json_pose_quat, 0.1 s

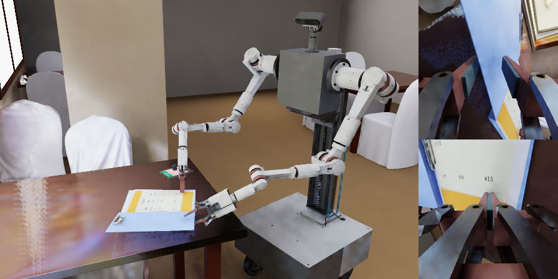R 713 -165 24, 34 47 -81, -47 -66 -58, 0. L 856 112 51, 70 -52 -48, 11 -59 80, 35. Base. Camera 1574 1204 864, -56 -75 -34, -80 60 0
{"right": {"position": [0.713, -0.165, 0.024], "rotation": [0.289, -0.907, 0.291, -0.097], "gripper": 0.000}, "left": {"position": [0.856, 0.112, 0.051], "rotation": [0.395, 0.833, 0.218, 0.319], "gripper": 0.035}, "base": [0.000, 0.000, 0.000]}

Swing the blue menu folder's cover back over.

{"right": {"position": [0.712, -0.165, 0.024], "rotation": [0.289, -0.907, 0.292, -0.096]}, "left": {"position": [0.856, 0.111, 0.051], "rotation": [0.395, 0.833, 0.220, 0.319], "gripper": 0.034}, "base": [0.000, 0.000, 0.001]}
